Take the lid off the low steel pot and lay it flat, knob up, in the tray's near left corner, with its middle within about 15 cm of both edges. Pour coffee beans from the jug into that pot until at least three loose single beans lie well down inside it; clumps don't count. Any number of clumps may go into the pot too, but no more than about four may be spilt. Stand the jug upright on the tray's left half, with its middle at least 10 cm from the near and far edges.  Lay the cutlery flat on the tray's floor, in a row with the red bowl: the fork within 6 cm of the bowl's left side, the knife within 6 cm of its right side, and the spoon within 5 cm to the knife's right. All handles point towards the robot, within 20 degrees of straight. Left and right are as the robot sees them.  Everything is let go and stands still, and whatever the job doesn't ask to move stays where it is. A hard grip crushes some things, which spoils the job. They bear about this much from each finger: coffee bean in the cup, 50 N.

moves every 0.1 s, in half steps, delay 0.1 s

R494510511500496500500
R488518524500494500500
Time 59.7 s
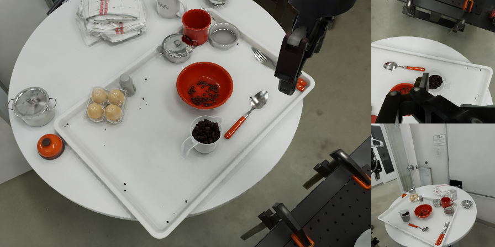C563 R544596318509598485445493417085e620507243

R478536547502488502495
R471548564502482502495
R470554574502480502500
R470556582502478500500
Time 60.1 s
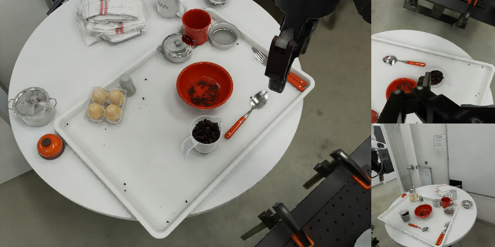C563 R541599322508599487448493415080e617506246

R467554587502476500500
R465552589504476499500
R472538572504480497500
R472538572504480497493
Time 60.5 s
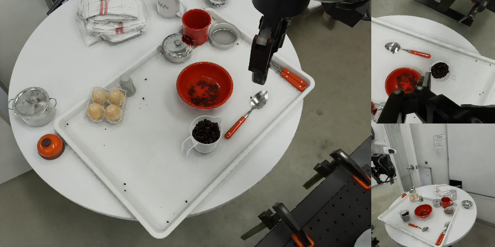C563 R537609333508599489457493410080e608504257

R468540575504480499493
R466546583504478501494
R474536570502482500500
R472540574502480500500
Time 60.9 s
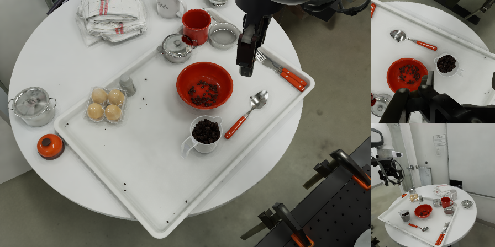C563 R532616341508599491465494407072e601504265

R469542579502478500500
R464548585504476501500
R472538572504482499500
R472542574504482499492
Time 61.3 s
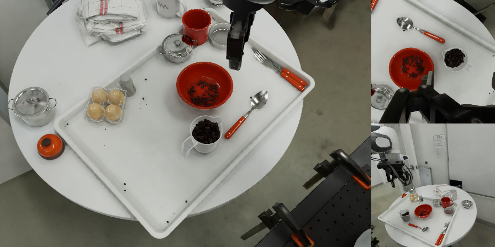C563 R528622350507599492473494404072e594505273

R471544578504480499492
R467550587504476501494
R474540574502482500500
R473544576502482500500
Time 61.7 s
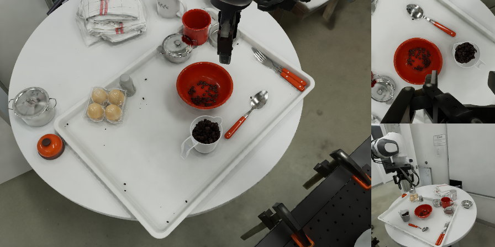C563 R524629358507600494481495402064e586508280

R469546580502480502500
R465550587502478502500
R472540572502482502500
R468544575502482502492
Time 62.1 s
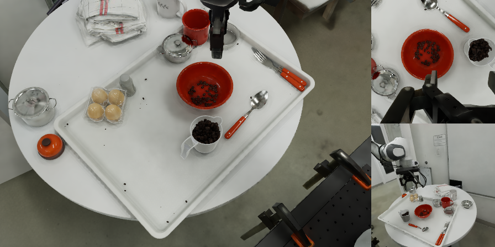C563 R521636367507600495490496401065e580512288

R465546577503480504492
R462550586503478504494
R468540571501484504500
R466544573501484504500
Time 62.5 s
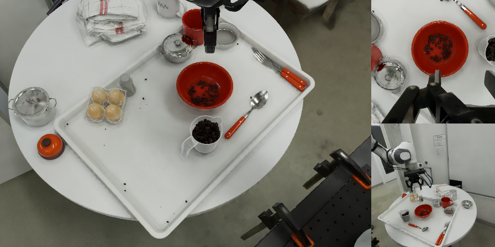C563 R517643376507600498498498400057e574517295

R461546576501482506500
R456552583499478506500
R461542568499482506500
R459546570499484506492
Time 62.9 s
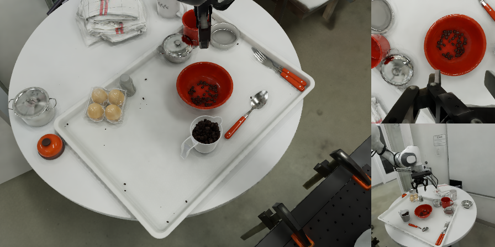C563 R513649385507600499507498400057e569524302

R458548574499482506492
R453552581499480508493
R459542568499484506500
R460546572499484506500
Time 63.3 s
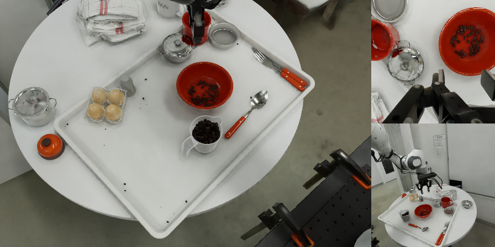C563 R509656393506600499515499401048e565532309

R456548575499482506500
R453550581499480508500
R454558583499478508494
R456564585497478507494
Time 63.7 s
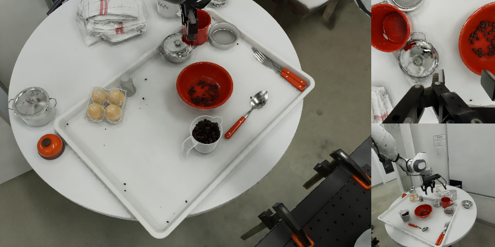C563 R505663402504600501523500403048e562541316

R461554570497482505495
R466554563497486505500
R469554554497486505500
R475538541496490503500
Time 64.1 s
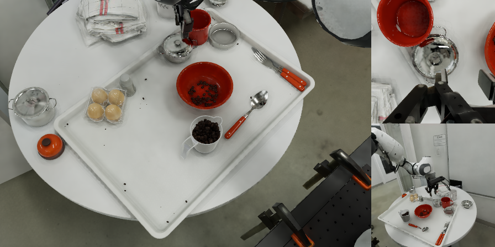C563 R501671410502600501530501405042e560552321

R480538534496492503500
R483536529496494503500
R486526523498494502500
R489526520498494502500
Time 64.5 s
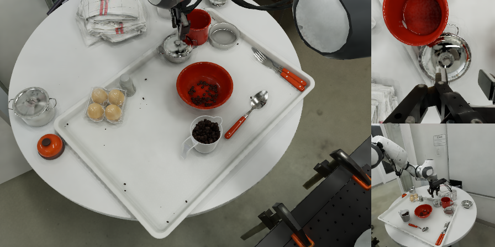C563 R499678414501600501533500406042e559561325

R491524516
R492516514
R492516514
R494514511
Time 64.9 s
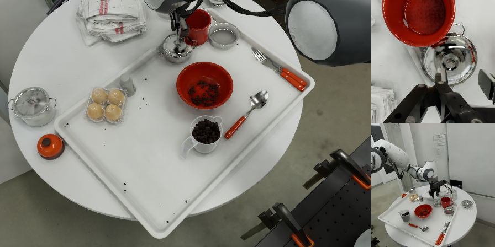C563 R498682416501600501534501406042e558566326

R494512511
R495514509
R495514509
R495510509
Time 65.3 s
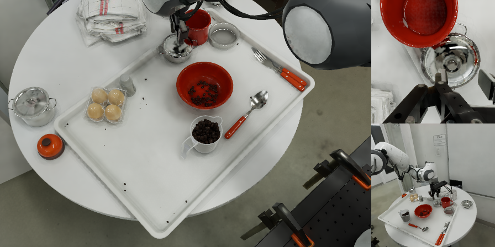C563 R498685416501600501534500406042e558568326

R496508511
R496506511
R496502511
R496500511
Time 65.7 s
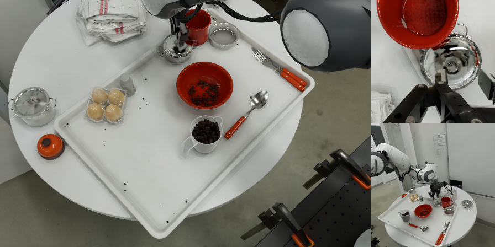C563 R498686416501600501534500406042e558570326

R495498509
R495498509
R497498507
R499500504
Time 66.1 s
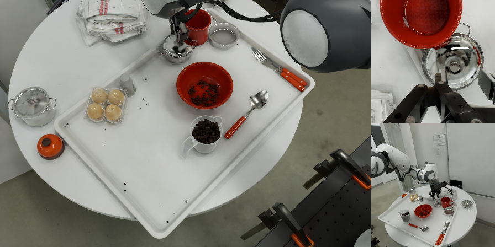C563 R497686417500600501535501406042e558570327

hold
hold
hold
hold
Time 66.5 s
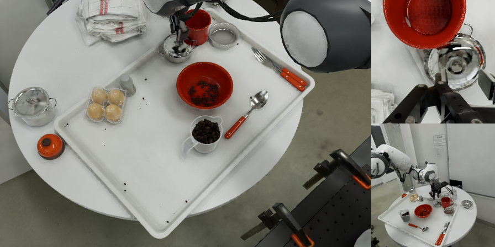C563 R497686417500600500536500407042e558571327

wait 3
R500504502
R501510504
R501514506
R501518508
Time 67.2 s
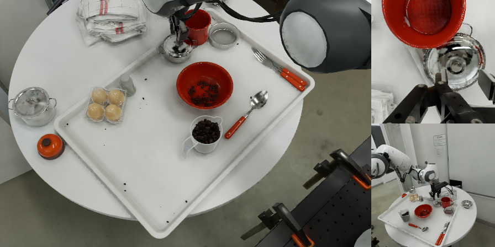C563 R497687417500600500536500407042e558572327

R504518510
R504520510
R501520508
R501516508
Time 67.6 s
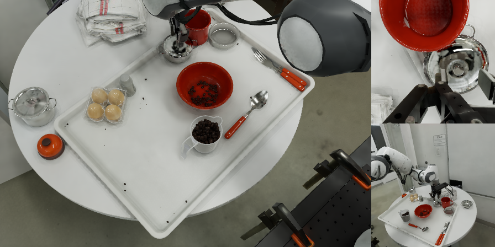C563 R497689417500600500536500407042e558574328

R501514506
R501514506
R501512506
R501512504
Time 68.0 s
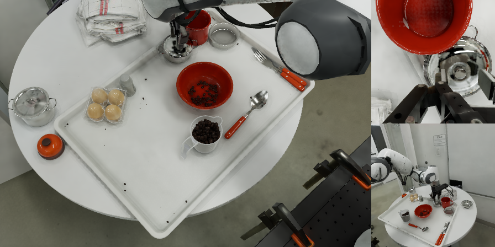C563 R497692418500600500536500407042e558576328

R501512504
R501512504
R499510506
R499510506
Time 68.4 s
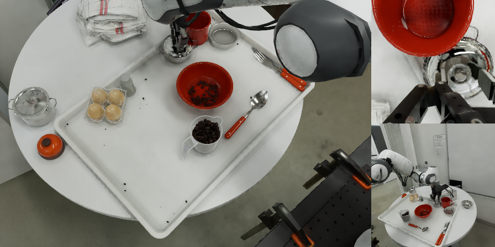C563 R498693418500600500536499407042e558578328

R499512506
R501512506
R501512504
R501512506
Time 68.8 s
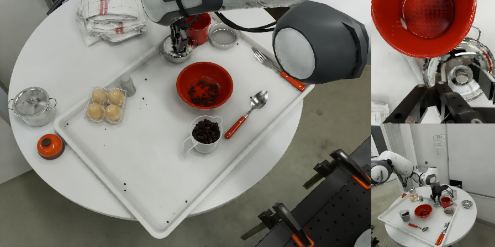C563 R497694418500600500536499407042e558579328

R501514504
R501516504
R501520504
R502522502
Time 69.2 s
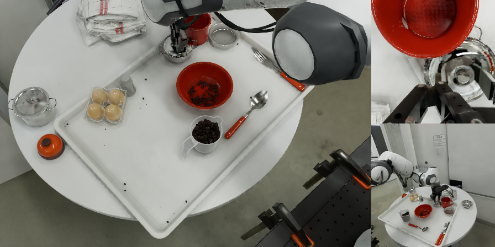C563 R497695418500600500536500407042e558580328

R500500500
hold
hold
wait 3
R500500500500500500460
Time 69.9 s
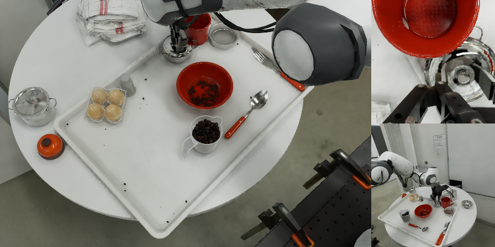C563 R497695418500600500536500407042e558580328

R500500500500500500460
R500500500500500500461
R502504498500500500470
R503506495500500500480
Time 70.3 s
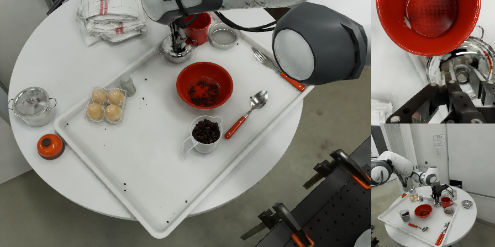C563 R497694419500600500536500407018e558579328

R503508495498500498485
R503506495498500498486
R503506495500500498486
R503506495
R503506495
R503506495
R503506495
R503498495
R503490495
R500472488
R497454480
R491432469
R487408462
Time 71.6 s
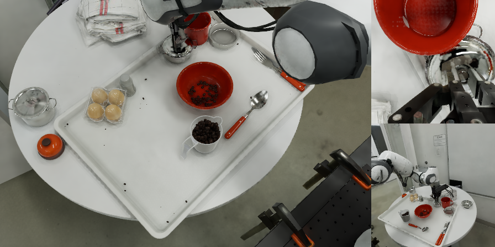C563 R497693417500600500536500407015e558578328

R486394464
R490392465
R497416474
R505442481
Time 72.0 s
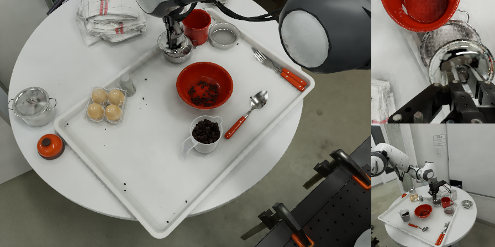C563 R493683414500600500538500407015e557569326

R510462486
R508474490
R505476495
R502476500
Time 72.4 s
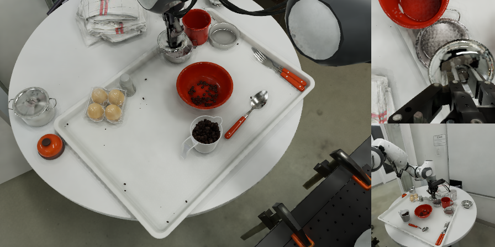C563 R494680411500600499537499407015e557564325

R500480502
R500488502
R498496502
R498504502
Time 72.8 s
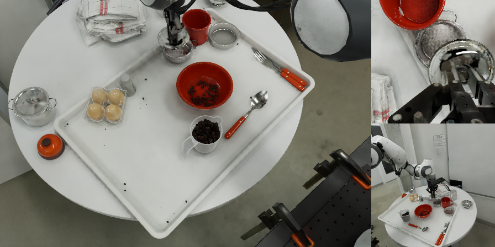C563 R494676411501600500535499406015e558561324

R499506504
R499506504
R499504506
R499504506
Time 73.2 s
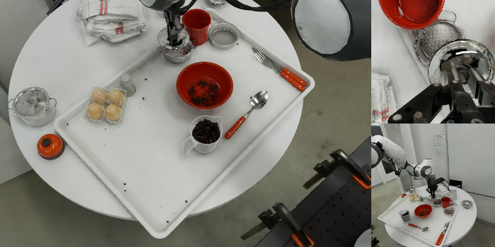C563 R494677411501600500535500406015e558561324

R499504504
R499504504
R497504505
R496504503
R496504503
R496502503
R497502505
R499502504
R499500504
hold
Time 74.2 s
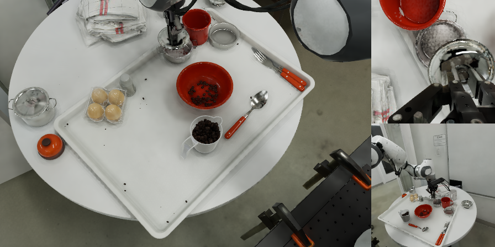C563 R494677411501600500535500406015e558561324

hold
hold
hold
hold
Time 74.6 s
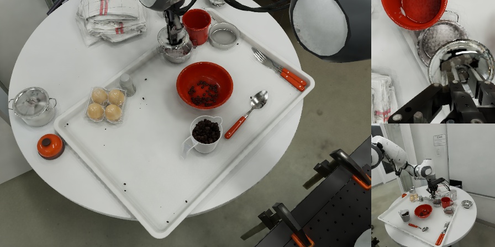C563 R494677412501600501535500406015e558561324

hold
R499498482498498500490
R498496468
R497490438498494500490
R499486411498492502490
R502478396498490502490
R508470383498490500490
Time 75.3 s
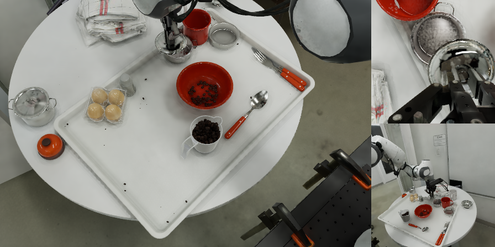C563 R492678407500600501538500407015e557559322

R513464378498490500490
R516464373498490498490
R521468399500492498490
R521470397500494500490
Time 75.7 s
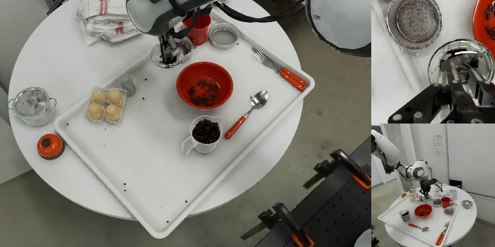C563 R490677393500600500543500410015e557550317

R520472395500494500490
R518474383500492500490
R520476403
R519474399500494500490
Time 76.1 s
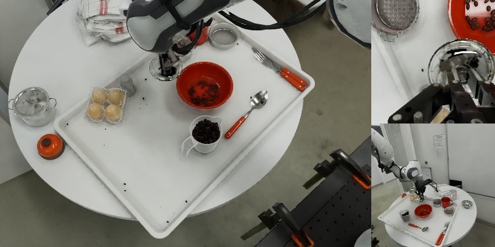C563 R490675382500600500546500411015e557542313

R519474397500494500490
R519476387500492500490
R518478407
R518478404500494500490
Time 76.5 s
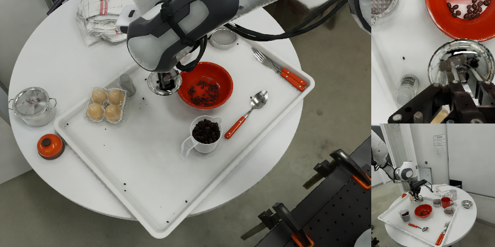C563 R489675371500600499549499413015e558538309

R519478401502494500490
R517480389502492500490
R519480409
R518480404500494500490
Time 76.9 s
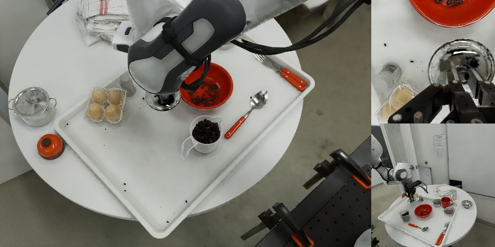C563 R489674358500600499553499415015e558533304

R520478403500494502490
R520480393502492502490
R521480411
R520480407502494500490
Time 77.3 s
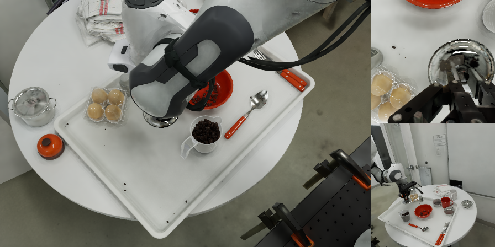C563 R488674348500600499556499417015e558530300

R520480403502494500490
R518482395502492500490
R520482415
R519488411500494500490
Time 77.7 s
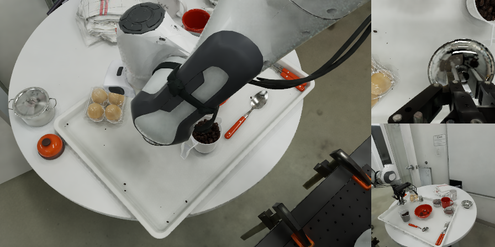C563 R487674334500600499560499420015e558527295

R521492409500494502490
R522498403502494502490
R521512399502492502490
R519524399502492500490
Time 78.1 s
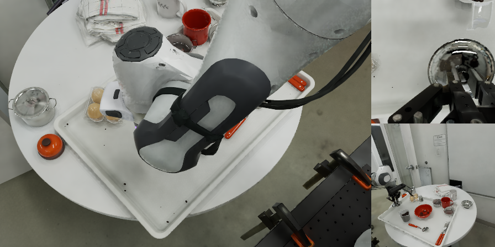C563 R487676323500600499563499422015e557525292

R519528411502494500490
R517544424500496500490
R515562436500496502490
R517556458
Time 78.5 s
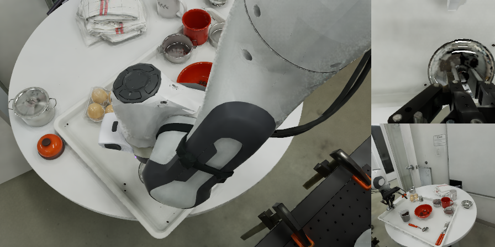C563 R487681310500600499566499425015e554526288

R517562471
R515560479
R512544486
R506542489
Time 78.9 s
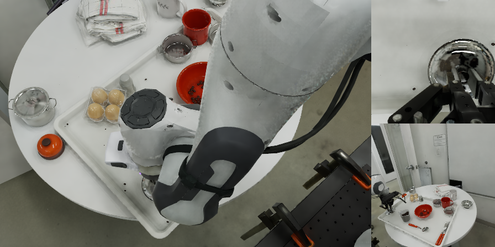C563 R488690306500600498567499425015e549531289

R503538491
R503528493
R503528495
R503526495
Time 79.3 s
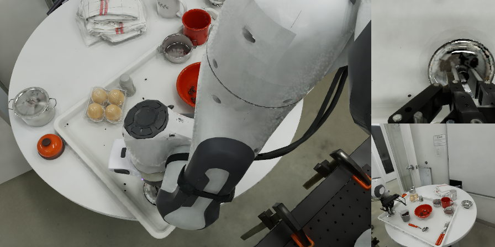C563 R489695305500600498567499425015e545535290

R503520495
R503520495
R503518495
R503516495
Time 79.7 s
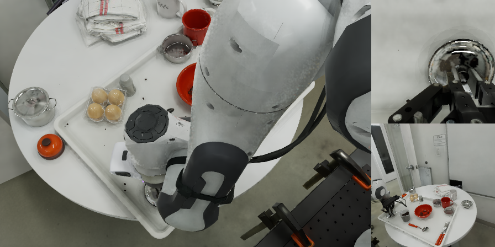C563 R489699305500600498567499425015e544538290

R503516495
R503516495
R505514495
R505510495
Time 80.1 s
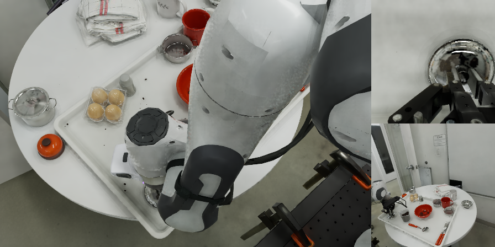C563 R488702305500600499567499425015e542540291

R505506495
R503500495
R503498495
R505498495
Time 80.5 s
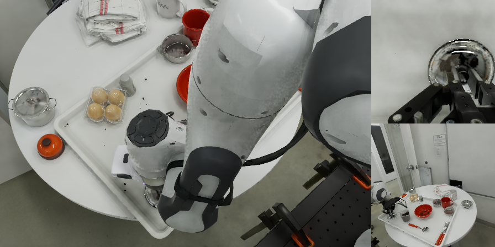C563 R488703305500600499567499425015e541541291

R505498495
R507498495
R507498495
R507498495
